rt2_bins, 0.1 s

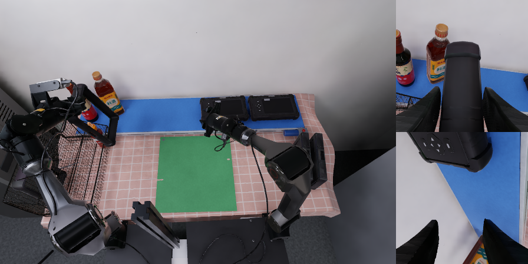R 427 -60 148, 69 42 -59, -72 34 -60, 40. L 328 349 404, 82 -13 -56, -3 -98 18, 38. Camera -140 -20 965, 51 -1 -86, -5 -100 -2

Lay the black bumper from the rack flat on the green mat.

0 126 131 131 132 132 130 153 130 124 121 124 130 125 255
